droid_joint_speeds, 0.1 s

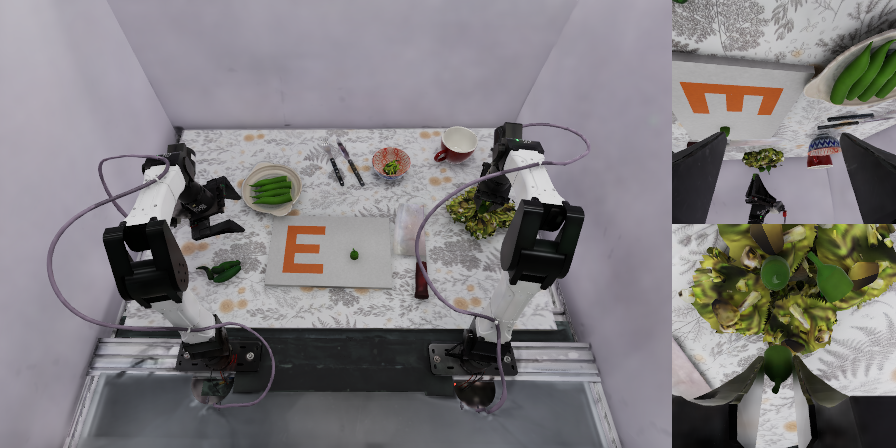R joints -10 107 88 -55 5 12, 379 -372 108, 28 -14 -95, -38 -92 2, 21. L joints 10 96 78 -67 16 -93, 329 284 134, 13 -26 -96, 97 24 7, 93. Camera -198 2 934, 53 2 -85, 2 -100 -2

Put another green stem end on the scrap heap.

[-0.04, 0.04, -0.04, 0.08, -0.01, -0.04, 0.84, 0.00, 0.00, 0.00, 0.00, 0.00, 0.00, 0.00]
